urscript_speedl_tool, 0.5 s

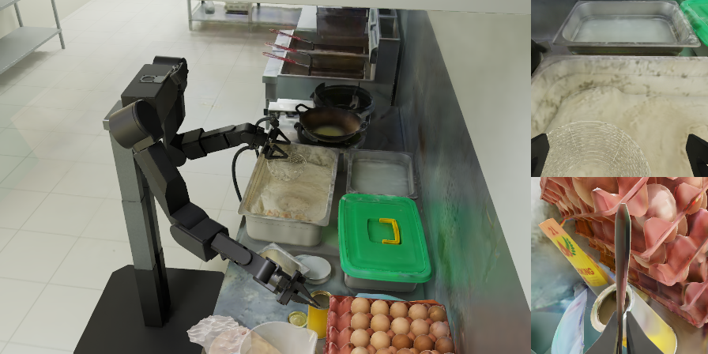R 136 1097 984, 81 20 -55, -55 59 -60, 5. L 84 1082 1778, 92 37 -12, -13 2 -99, 99. Camera 1284, 0 56 83, 100 0 0

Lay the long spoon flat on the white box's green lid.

speedl(in_tool([0.076, -0.021, -0.009, 0.00, 0.00, 0.00]), a=5) # right
rq_move(255) # right
speedl(in_tool([0.000, 0.000, 0.000, 0.00, 0.00, 0.00]), a=5) # left
rq_move(2) # left
